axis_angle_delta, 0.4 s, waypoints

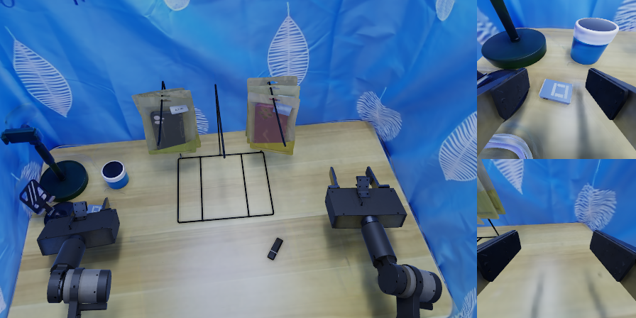R 575 -287 104, 97 0 -26, 0 -100 0, 85. L 529 379 34, 84 15 -53, 17 -98 0, 67. Camera 78 4 867, 58 -1 -81, -1 -100 0

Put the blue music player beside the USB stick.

right gripper: 8.6
left position: 0.5 -0.1 -1.6; rotation: -0.40 -0.91 -0.12 0.3; gripper: 5.8
